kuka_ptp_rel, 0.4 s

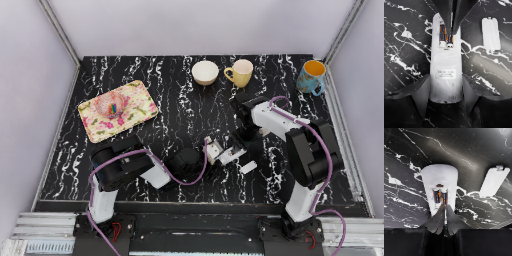R joints 25 103 68 -54 2 83, 272 -147 44, 3 -2 -100, -85 -53 -1, 2. L joints -59 115 36 58 0 0, 240 -80 19, 49 -80 -35, -85 -53 0, 46. Camera -160 -26 952, 50 5 -87, 3 -100 -4

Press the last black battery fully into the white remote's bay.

R: PTP_REL {A1 -0.03, A2 0.06, A3 0.07, A4 -0.14, A5 -0.16, A6 -0.06}
R: GRIP(1.8)
L: GRIP(29.7)
